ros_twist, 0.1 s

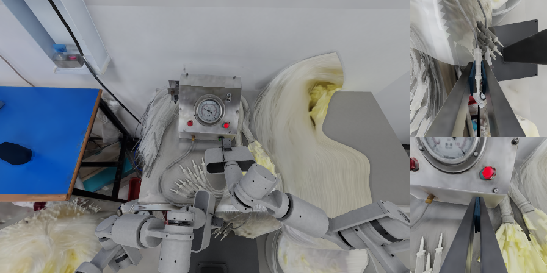R 627 -25 93, 78 6 -62, 8 -100 1, 0. L 331 17 10, -4 -26 -97, -99 15 0, 8. Base. Camera 343 42 715, 44 1 -90, 2 -100 0

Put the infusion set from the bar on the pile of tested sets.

right_twist: {linear: {x: 0.000, y: 0.000, z: 0.000}, angular: {x: 0.00, y: 0.00, z: 0.00}}
right_gripper: {position: 0.000}
left_twist: {linear: {x: -0.006, y: -0.006, z: -0.049}, angular: {x: 0.00, y: 0.00, z: 0.00}}
left_gripper: {position: 0.004}
cmd_vel: {linear: {x: 0.000, y: 0.000}, angular: {z: 0.00}}
